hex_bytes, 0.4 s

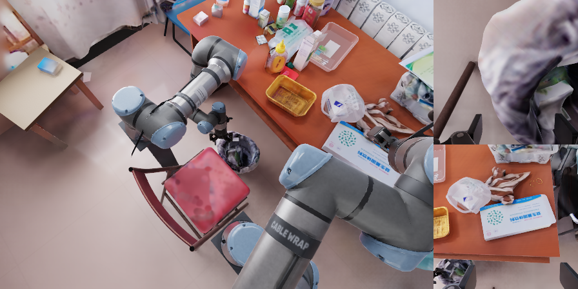R 410 560 187, 36 87 35, 66 3 -75, 88. L 32 1512 566, 7 93 -35, 99 -12 -12, 77. Camera 1779, 0 94 35, 100 0 0

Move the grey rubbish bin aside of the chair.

8008008008008008000008058028AF8008008001E6
